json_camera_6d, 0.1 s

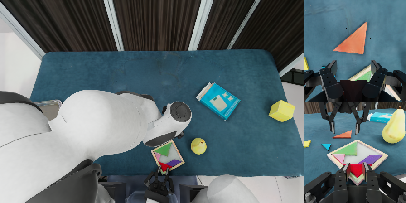R 49 312 780, 28 -62 73, 95 27 -14, 27. L 62 158 829, -8 39 92, 97 23 -2, 66. Camera 866, -1 -40 -91
{"right": {"position": [0.049, 0.312, 0.780], "rotation": [0.108, -0.734, -0.671, 0.953, 0.269, -0.141], "gripper": 0.027}, "left": {"position": [0.062, 0.158, 0.829], "rotation": [0.220, -0.891, 0.397, 0.973, 0.232, -0.019], "gripper": 0.066}}

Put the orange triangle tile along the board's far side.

{"right": {"position": [0.049, 0.333, 0.802], "rotation": [0.130, -0.784, -0.607, 0.951, 0.273, -0.148], "gripper": 0.027}, "left": {"position": [0.073, 0.140, 0.837], "rotation": [0.292, -0.874, 0.388, 0.956, 0.272, -0.108], "gripper": 0.067}}
